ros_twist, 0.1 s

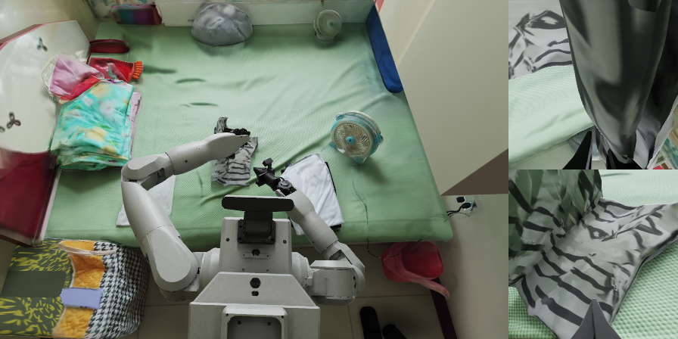R 582 19 105, 65 68 -35, 60 -73 -32, 0. L 696 155 227, 53 36 -76, -8 92 38, 11. Camera -122 6 1468, 46 1 -89, 5 -100 1

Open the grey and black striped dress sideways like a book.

right_twist: {linear: {x: -0.023, y: -0.001, z: 0.014}, angular: {x: 0.00, y: 0.00, z: 0.00}}
right_gripper: {position: 0.000}
left_twist: {linear: {x: -0.009, y: 0.009, z: 0.039}, angular: {x: -0.20, y: -0.06, z: -0.01}}
left_gripper: {position: 0.000}
